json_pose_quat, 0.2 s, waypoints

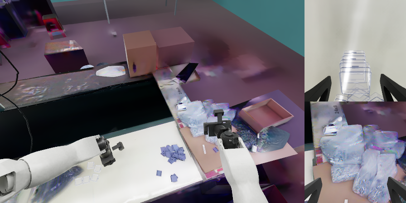R 597 -281 260, 79 -7 -60, 2 -99 14, 89. L 469 319 59, 0 0 -100, -88 -48 0, 67. Base. Camera 161 59 980, 63 0 -77, 0 -100 0
{"right": {"position": [0.597, -0.281, 0.260], "rotation": [0.061, 0.895, 0.041, 0.440], "gripper": 0.089}, "left": {"position": [0.469, 0.319, 0.059], "rotation": [0.001, -0.860, 0.510, -0.002], "gripper": 0.067}, "base": [0.000, 0.000, 0.000]}

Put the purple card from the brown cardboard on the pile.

{"left": {"position": [0.467, 0.319, 0.063], "rotation": [0.001, -0.860, 0.510, 0.000], "gripper": 0.069}}
